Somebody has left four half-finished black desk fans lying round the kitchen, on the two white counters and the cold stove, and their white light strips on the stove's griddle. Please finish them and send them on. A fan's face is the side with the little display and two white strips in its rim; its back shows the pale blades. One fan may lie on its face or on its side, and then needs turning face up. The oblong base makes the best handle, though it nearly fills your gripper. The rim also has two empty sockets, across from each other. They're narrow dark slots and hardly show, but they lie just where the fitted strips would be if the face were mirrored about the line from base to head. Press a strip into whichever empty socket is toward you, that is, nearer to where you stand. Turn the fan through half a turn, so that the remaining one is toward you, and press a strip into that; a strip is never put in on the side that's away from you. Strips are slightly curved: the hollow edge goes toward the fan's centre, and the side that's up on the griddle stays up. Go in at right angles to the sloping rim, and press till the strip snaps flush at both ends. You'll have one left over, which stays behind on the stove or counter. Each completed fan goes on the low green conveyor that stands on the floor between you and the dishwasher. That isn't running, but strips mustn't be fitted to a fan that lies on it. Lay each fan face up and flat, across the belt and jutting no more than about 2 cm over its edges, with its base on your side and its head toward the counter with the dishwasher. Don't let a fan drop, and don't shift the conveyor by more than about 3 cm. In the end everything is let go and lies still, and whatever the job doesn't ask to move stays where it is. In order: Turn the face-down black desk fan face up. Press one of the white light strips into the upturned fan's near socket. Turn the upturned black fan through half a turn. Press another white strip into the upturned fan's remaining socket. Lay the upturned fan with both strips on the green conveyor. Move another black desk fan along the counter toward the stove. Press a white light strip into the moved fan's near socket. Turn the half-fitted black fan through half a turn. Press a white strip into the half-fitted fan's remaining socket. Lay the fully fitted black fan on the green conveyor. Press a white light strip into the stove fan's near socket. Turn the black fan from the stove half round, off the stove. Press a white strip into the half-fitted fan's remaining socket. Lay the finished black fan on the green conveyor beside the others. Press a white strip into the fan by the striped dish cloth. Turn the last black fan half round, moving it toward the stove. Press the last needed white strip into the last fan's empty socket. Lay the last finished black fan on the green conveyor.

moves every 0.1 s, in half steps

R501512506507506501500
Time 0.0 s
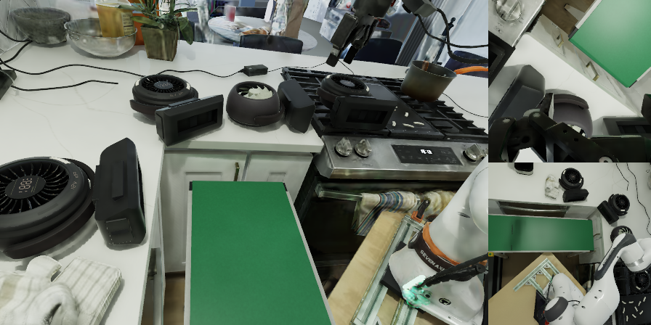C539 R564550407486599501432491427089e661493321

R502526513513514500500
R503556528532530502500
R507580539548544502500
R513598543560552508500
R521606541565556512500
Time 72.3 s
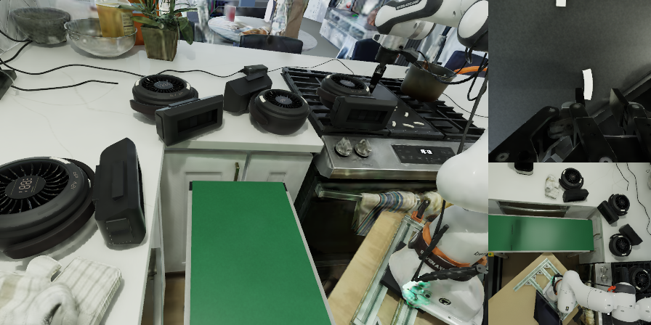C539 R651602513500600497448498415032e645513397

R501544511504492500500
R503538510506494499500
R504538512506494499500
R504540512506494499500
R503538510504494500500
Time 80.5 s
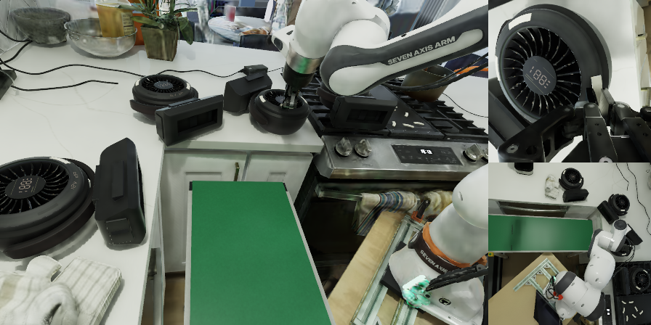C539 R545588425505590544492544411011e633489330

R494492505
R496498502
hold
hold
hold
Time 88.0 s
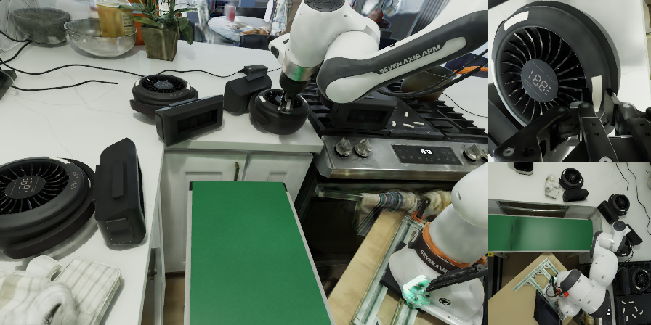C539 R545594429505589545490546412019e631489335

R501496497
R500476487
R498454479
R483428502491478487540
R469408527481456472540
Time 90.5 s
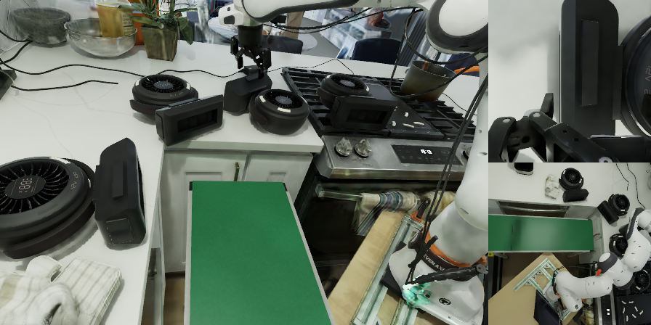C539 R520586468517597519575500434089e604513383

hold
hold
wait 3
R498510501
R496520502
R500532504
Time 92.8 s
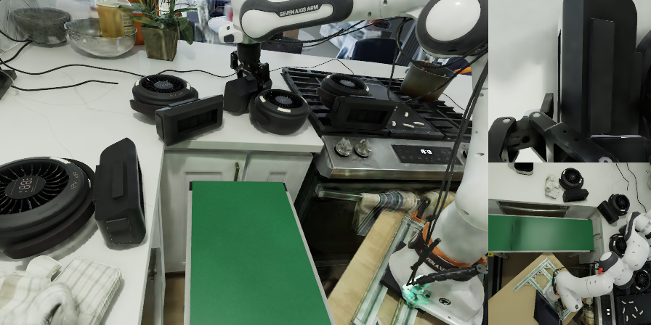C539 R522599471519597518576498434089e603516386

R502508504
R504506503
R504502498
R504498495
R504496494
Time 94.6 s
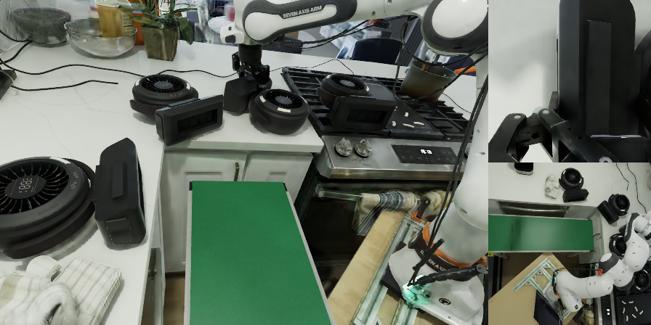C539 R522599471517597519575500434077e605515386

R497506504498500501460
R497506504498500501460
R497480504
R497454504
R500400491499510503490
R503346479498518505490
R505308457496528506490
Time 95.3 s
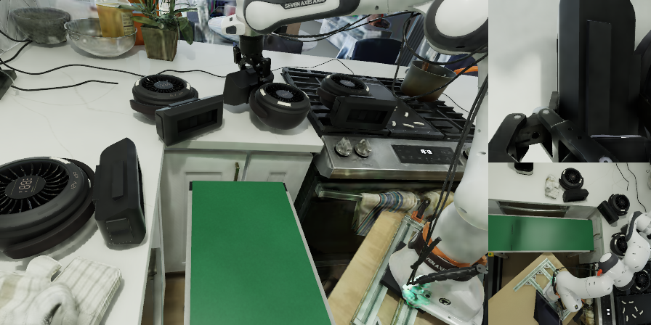C539 R522590471517597519572501430077e605513384

R502292438496532509490
R492318410496536509490
R479352389496536509490
R461404358495536507490
R450440337493536508490
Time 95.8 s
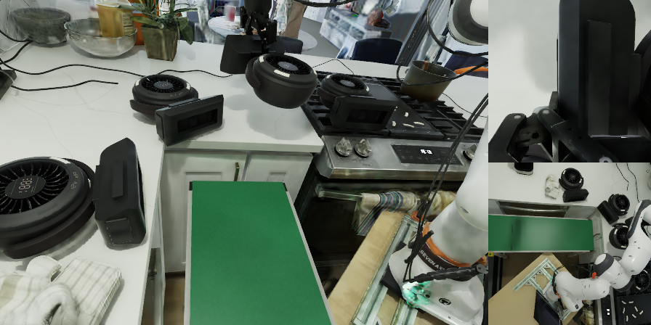C539 R519563454515598516555505416077e607506375

R444466320492536506490
R448480311494536505490
R455484305496538505490
R459482305496538505490
R462480306496538505490
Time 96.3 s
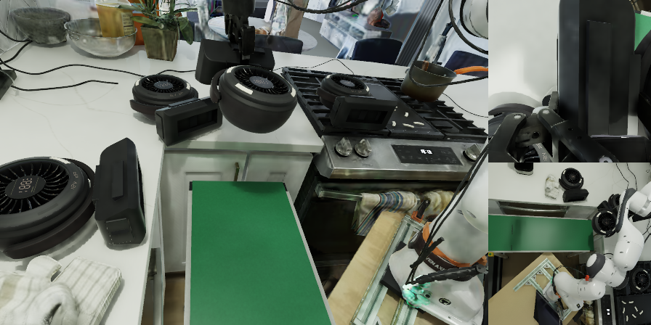C539 R507562420514598510534505406077e606502365

R464478307496538505490
R465478309496538505490
R465478309495538503490
R464478310495538503490
R462476311493538504490
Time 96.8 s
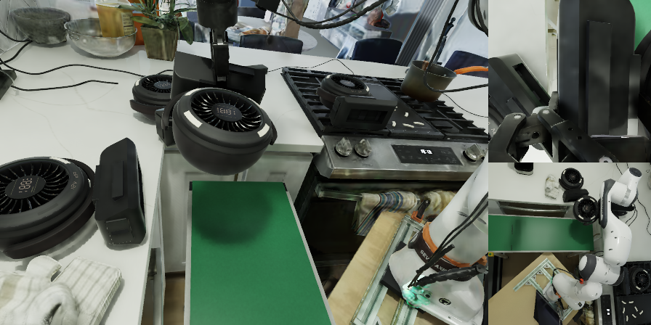C539 R497562384513599506511505401077e606499356

R460476312493538504490
R460476312493538504490
R467476312492538502490
R471476311490536503490
R483478313489536501490e484504459
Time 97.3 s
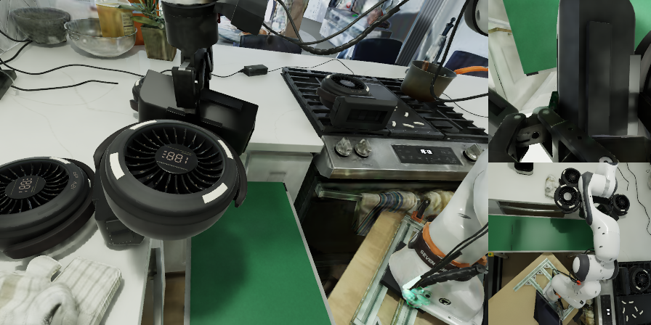C539 R491562349512599503488505401077e603499349

R494476312487538502490
R513476314489538501490
R527472316490538503490
R541472317490538503490
R553472318493538504490
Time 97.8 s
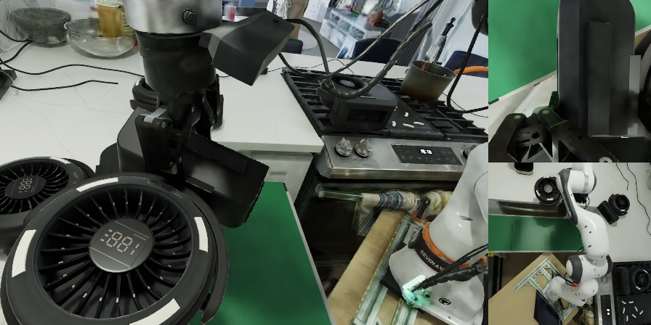C539 R494562314512599497466501406077e603498341

R558472318493538504490
R559474317493538504490
R558474315491538505490
R557474313491538505490
R557476316490538503490
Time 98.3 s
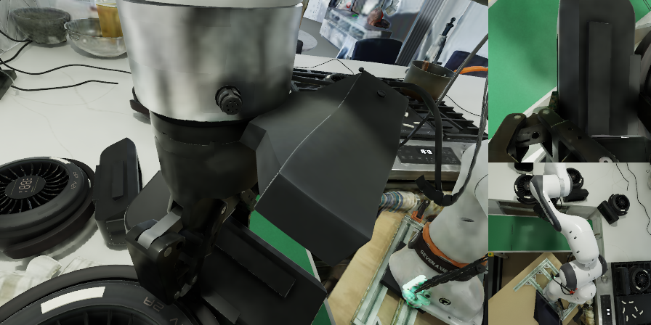C539 R506562279510599493445500416077e608496334

R558478318490538503490
R561490325489538501490
R565500332489538501490
R573522344488538499490
R580538354488538499490
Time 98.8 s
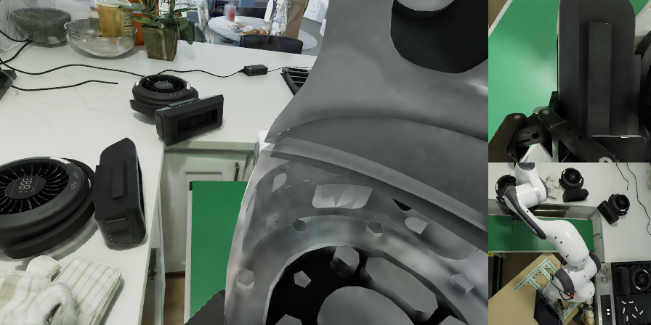C539 R520567248508599490428499431077e610495328

R590558369487538497490
R598572380487538497490
R604580391488540499490
R606584396488540499490
R609582397491540500490
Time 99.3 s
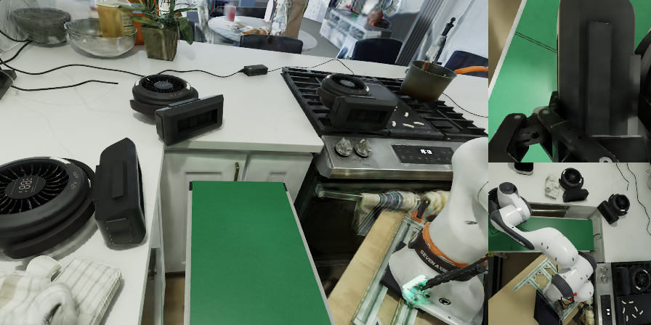C539 R539587227508598484414499450077e613495324

R608582395490538498490
R606580392490538498490
R602582387488538499490
R599586382488538499490
R597590378489538497490
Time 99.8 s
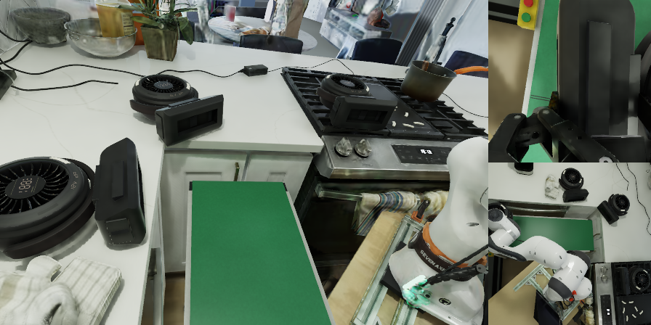C539 R562607210505598480404499471077e612497319

R585590385488534495490
R572590394488530495490
R536574421491520496490
R506558445493512499490
R484526463494508501490e489520465
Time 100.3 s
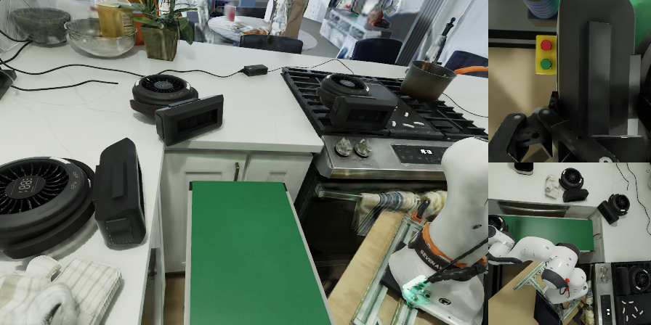C539 R577626198505597476401502484077e604503311

R473502469495506503490e502510477
R476482470496504505490
R485472467
R490468467
R488470468
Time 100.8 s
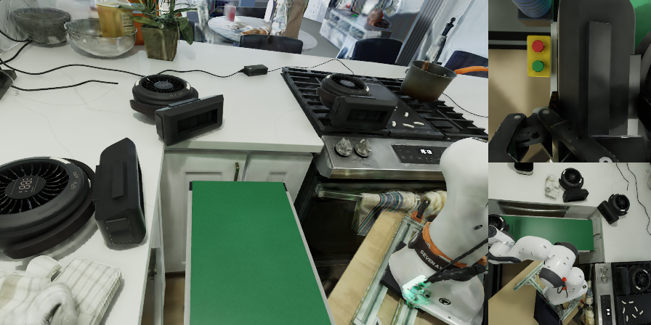C539 R575628198504597476401501485077e604504309

R489474474
R491482487
R495490498
R498498505
R500502509
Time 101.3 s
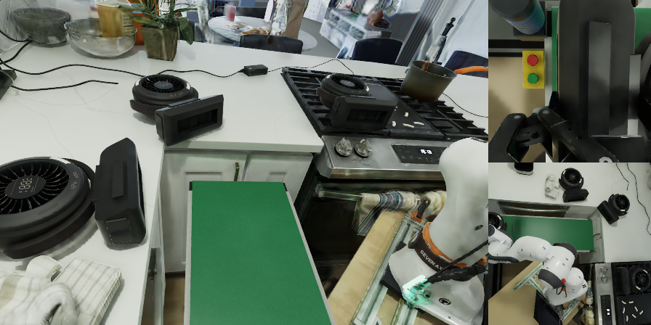C539 R573624194503596473401499487077e605504308

R502504508
R504504507
R504502507
R503502505
R502500504
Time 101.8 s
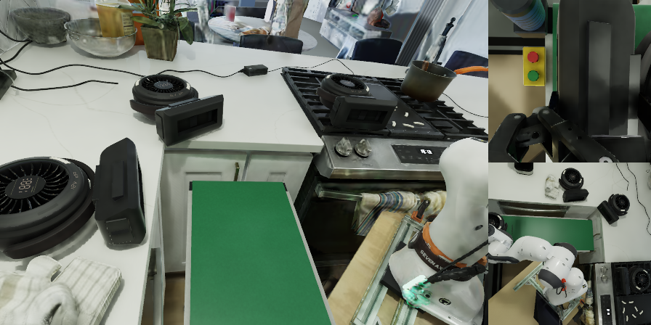C539 R573625194503597474401500486077e605504308

hold
hold
R499510503
R497522504
R497528504
R497532499
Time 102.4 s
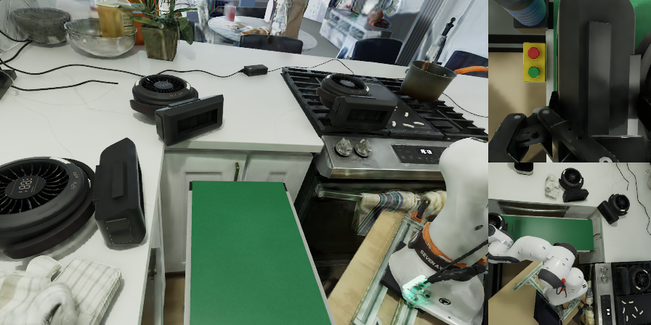C539 R573626196504597475401500486077e605504308

R496532493
R498532487
R497528486e496512479
R496528484e497512477
R496526484
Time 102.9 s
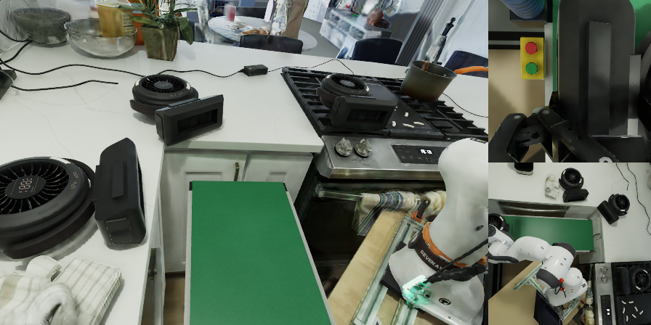C539 R573630197503597476401500486077e605505306

R499526485
R499528485
R499526485
R499524485
R499524485
R499524485
R499524485
R499524485
R499524485
R499524485
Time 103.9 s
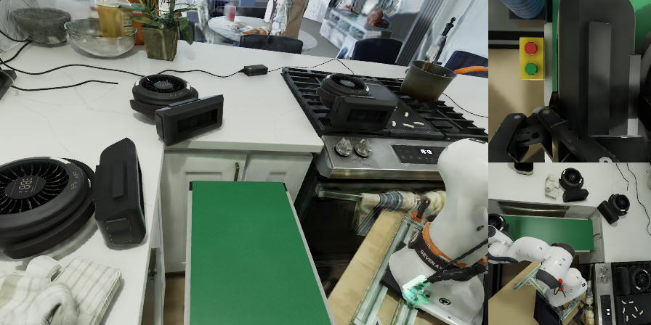C539 R573630197503597476401500486077e605505305

R499518489495502498514
R498512492495502498512
R497506495495502498512
R500502500496500497506
R501504502
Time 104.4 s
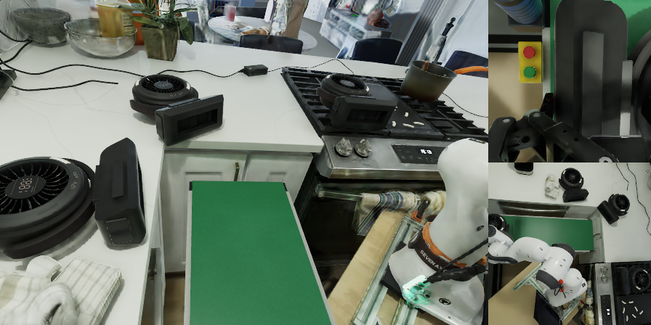C539 R572628196502597474401499486089e606504306

R503508501
R504478512e517486511
R504446521e534472527
R496410545504492498500
R487388567505484502500
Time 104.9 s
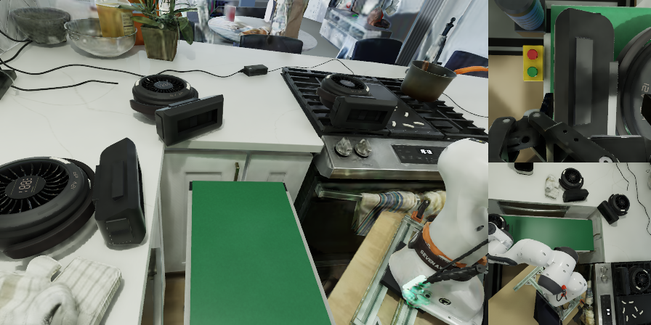C539 R571617196503596473401499484089e612500310

R467404607505472506500
R450434640507464510500
R435476668510458511500
R427504683510456511500
R426518684509454509500
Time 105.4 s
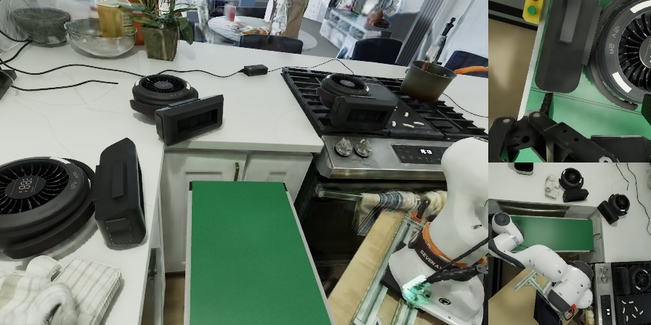C539 R560602220502597476408492461089e625492322

R424520685509452509500
R423518683509452509500
R425516680508452507500
R427514679508452507500
R430512675507452505500
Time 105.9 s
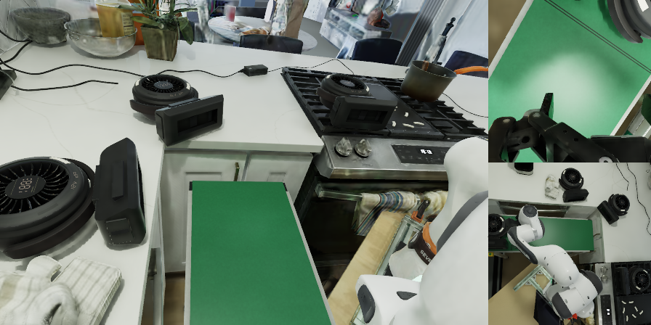C539 R543601252501598480425487435089e632490328

R433510676507452505500
R434508675507452505500
R438506678509452504500
R441504678509452504500
R442502682512450505500
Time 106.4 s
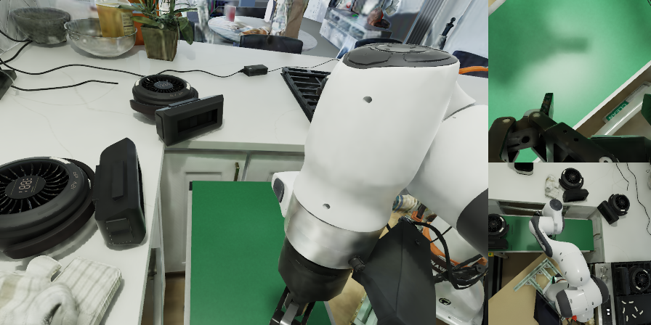C539 R530598283500598481449484416089e635489333

R443500684512450505500
R442496685513450504500
R439494684513450503500
R437494685514450502500
R433496685513450500500
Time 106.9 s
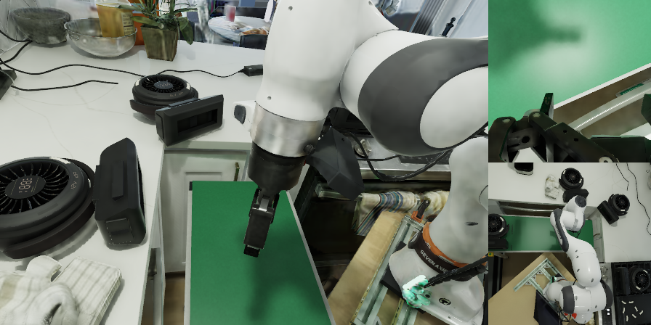C539 R520592316498599485478485404089e635489337

R428500685513450500500
R424506685514450497500
R419510685514450497500
R415512685513450495500
R411512687515450495500
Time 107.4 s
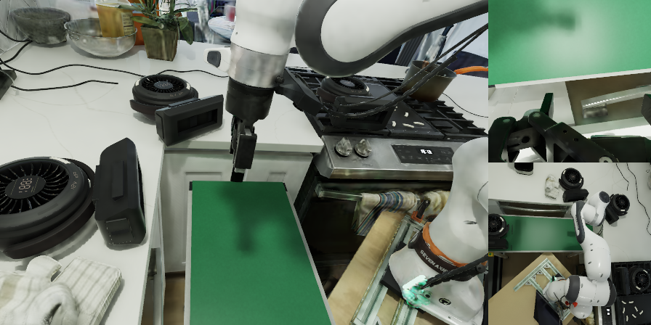C539 R509585348497599488509489401089e627490341

R408512689515450495500
R406514690514450493500
R406516690514450493500
R405516692514450493500
R403518693514450493500
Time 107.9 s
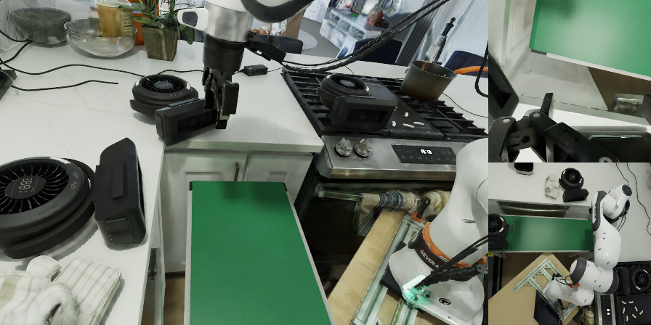C539 R495579379496600493540495408089e612495347

R403518693513450491500
R401520694513452491500e350608590
R403526689513454491500e351626599
R404534686511456490500
R427560638509470491500
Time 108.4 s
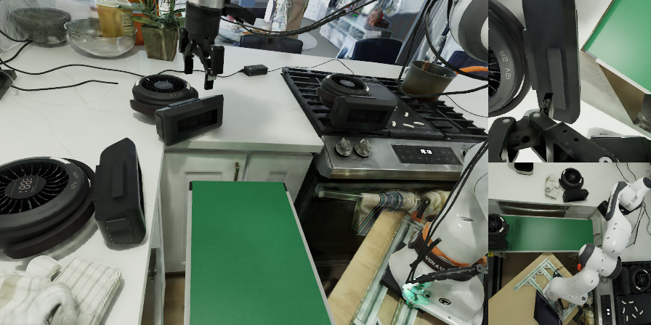C539 R482573408496600497565500424089e594507358

R445586595506482490500
R466588556506492490500
R479576533504496491500
R489558526504500491500
R494548528505500493500
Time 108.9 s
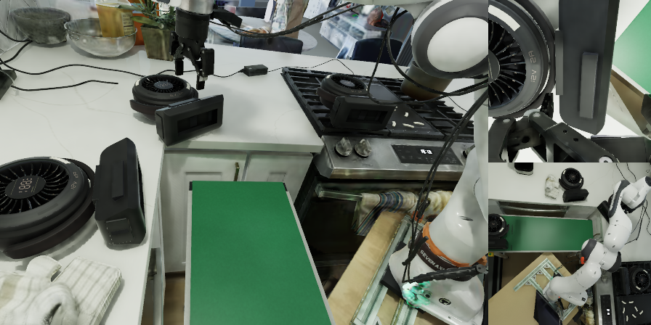C539 R477578414497600498570501429089e587515363

R498546528504502491500
R499550530504502491500
R498550523503502492500
R496542518502502495500
R496526509
